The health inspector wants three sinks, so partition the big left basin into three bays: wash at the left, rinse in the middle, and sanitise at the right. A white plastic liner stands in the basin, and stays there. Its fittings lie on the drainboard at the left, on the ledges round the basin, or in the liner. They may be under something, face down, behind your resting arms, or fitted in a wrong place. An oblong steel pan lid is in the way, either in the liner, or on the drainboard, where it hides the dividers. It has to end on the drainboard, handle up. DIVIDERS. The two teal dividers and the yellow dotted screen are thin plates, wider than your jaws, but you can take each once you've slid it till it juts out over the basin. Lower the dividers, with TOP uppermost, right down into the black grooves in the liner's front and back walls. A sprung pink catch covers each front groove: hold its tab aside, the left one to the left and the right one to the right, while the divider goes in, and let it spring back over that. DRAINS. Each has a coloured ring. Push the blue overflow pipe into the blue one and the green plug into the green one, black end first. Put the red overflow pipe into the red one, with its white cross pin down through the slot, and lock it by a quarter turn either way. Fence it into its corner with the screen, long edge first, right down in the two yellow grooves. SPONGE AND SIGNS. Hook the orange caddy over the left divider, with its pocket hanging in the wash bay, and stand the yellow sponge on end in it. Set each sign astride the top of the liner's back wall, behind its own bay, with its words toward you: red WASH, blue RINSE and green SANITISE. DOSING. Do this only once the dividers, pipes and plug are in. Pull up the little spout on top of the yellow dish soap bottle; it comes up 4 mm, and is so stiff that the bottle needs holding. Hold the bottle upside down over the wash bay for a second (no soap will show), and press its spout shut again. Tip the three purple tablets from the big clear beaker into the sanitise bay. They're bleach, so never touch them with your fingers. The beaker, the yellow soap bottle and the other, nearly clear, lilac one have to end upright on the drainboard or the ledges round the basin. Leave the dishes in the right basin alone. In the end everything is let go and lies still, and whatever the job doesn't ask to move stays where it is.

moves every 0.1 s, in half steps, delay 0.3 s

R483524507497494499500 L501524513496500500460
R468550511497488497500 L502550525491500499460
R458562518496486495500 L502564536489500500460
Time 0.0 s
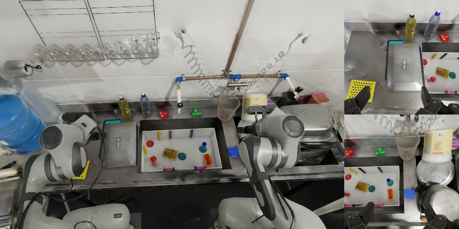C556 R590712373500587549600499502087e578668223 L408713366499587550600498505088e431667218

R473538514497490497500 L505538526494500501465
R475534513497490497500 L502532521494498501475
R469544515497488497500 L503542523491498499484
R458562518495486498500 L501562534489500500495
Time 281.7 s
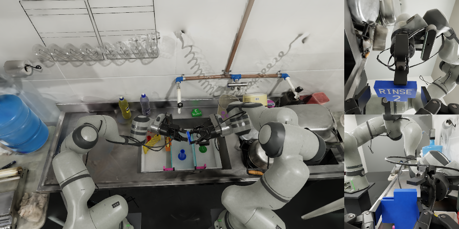C556 R523763388403514480481508598060e601659329 L525765392590484460485401505088e397702352

hold
hold
hold
L501502502500498500460
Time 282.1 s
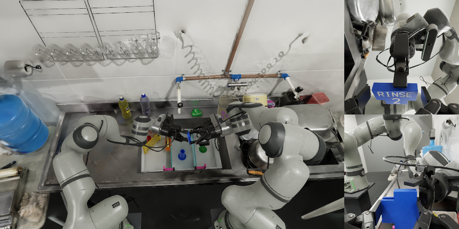C556 R523763388403514480481508598060e601659329 L527765392590484460485401505088e398702352

L501502502500500500460
L500500500500500500460
L500500500500500500460
L500500500500500500460
L500500500500500500460
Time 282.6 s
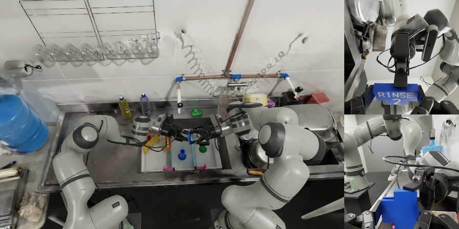C556 R523763388403514480481508598060e601659329 L527765392591484461485401505074e398702352

L500500500500500500460
hold
R500500500500500500520
R500500500500500500520
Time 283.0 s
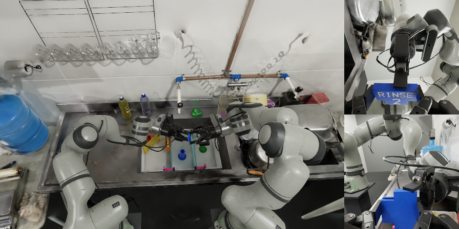C556 R523763388403514480481508598060e601659329 L527765392591484461485401505072e398702352

R500500500500500500520
R500502500500500500513
R500502500500500500505
hold
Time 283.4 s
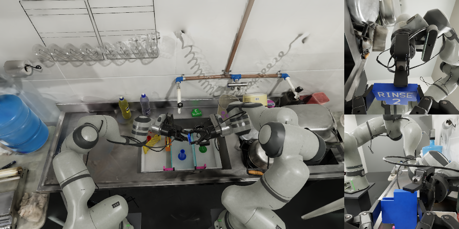C556 R523763388403514480481508598075e601659329 L527765392591484461485401505072e398702352

hold
R529496507 L491512493501500513490
R557492513 L482522484502502525490
R565488514 L481518482502502525490
R559492512494504496500 L482516484502500525490
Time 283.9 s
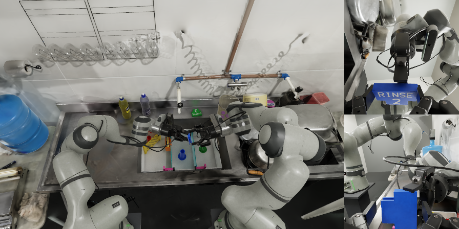C556 R524763389403515480481508598080e602659329 L526767391591487461488401505072e398700351

R556496513490508491500 L480528484501500528490
R553494512492508492500 L482522484502502525490
R555492511487512490500 L480518483503502527490
R552500515480518483500 L476532480501500534490
